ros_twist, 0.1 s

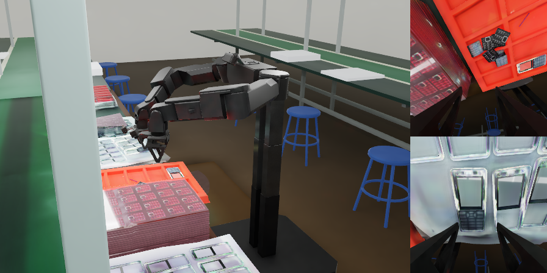R 551 -268 58, 1 -1 -100, 0 -100 1, 73. L 610 234 198, 0 0 -100, -45 -89 0, 62. Base. Camera 1005 1657 812, -36 -87 -34, -93 38 0

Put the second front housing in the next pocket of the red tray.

right_twist: {linear: {x: 0.004, y: 0.013, z: -0.008}, angular: {x: 0.00, y: 0.00, z: 0.00}}
right_gripper: {position: 0.074}
left_twist: {linear: {x: 0.000, y: 0.000, z: 0.000}, angular: {x: 0.00, y: 0.00, z: 0.00}}
left_gripper: {position: 0.063}
cmd_vel: {linear: {x: 0.000, y: 0.000}, angular: {z: 0.00}}
